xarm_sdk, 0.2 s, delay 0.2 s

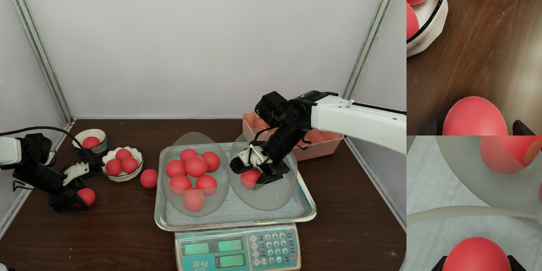R 289 -116 139, -7 46 -88, 88 44 16, 54. L 311 363 31, 18 -47 -86, -92 -38 2, 71. Camera -162 14 657, 77 -1 -64, -1 -100 0
right.set_servo_cartesian([289.4, -116.4, 138.6, 169.7, -26.0, 121.1])
right.set_gripper_position(481)
left.set_servo_cartesian([311.2, 362.6, 30.7, 178.8, -30.1, -67.0])
left.set_gripper_position(640)

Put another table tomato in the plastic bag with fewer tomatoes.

right.set_servo_cartesian([287.9, -113.5, 142.9, 168.7, -25.5, 121.2])
right.set_gripper_position(462)
left.set_servo_cartesian([312.5, 360.9, 28.4, 179.0, -29.6, -67.1])
left.set_gripper_position(570)
